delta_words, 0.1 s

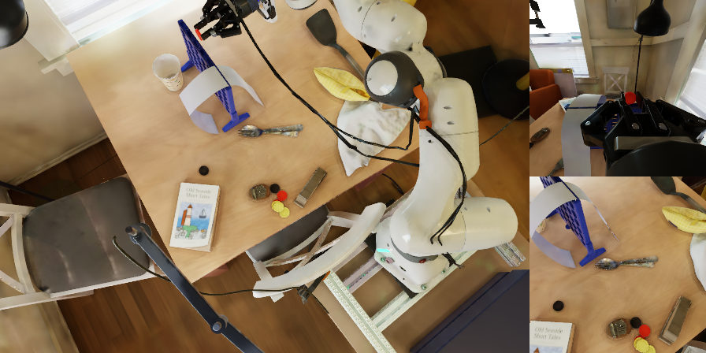R -175 952 630, -81 11 -57, -57 1 82, 31. Camera 1236, -1 97 23, 100 1 0

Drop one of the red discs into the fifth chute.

R left 8 down 5 near 8 tipaway 1 cw 1 tipright 1 close 31
